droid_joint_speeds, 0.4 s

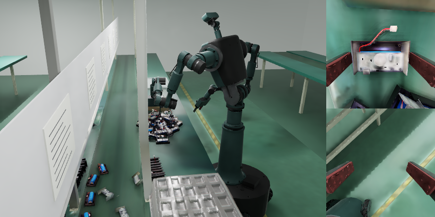R joints 119 -90 73 75 -7 -51 -157, 578 -389 -100, 52 2 -86, -3 -100 -5, 86. L joints -135 -89 141 -88 -18 85 -1, 636 173 30, 16 -20 -97, -78 -63 0, 86. Base. Camera -690 1778 822, 57 -74 -34, -79 -61 0

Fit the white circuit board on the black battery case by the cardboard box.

[0.00, 0.00, 0.00, 0.00, 0.00, 0.00, 0.00, 0.00, -0.03, 0.00, 0.00, -0.10, -0.03, 0.13, -0.04, 0.00, 0.000, 0.000, 0.000]
